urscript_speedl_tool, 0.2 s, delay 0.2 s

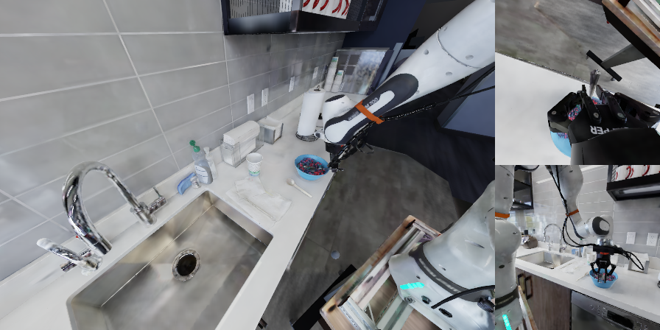R 420 517 563, 28 96 -10, -33 0 -94, 31. Camera 596, -2 65 76, 100 3 0

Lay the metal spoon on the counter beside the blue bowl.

speedl(in_tool([0.000, 0.000, 0.000, 0.00, 0.00, 0.00]), a=5)
rq_move(168)
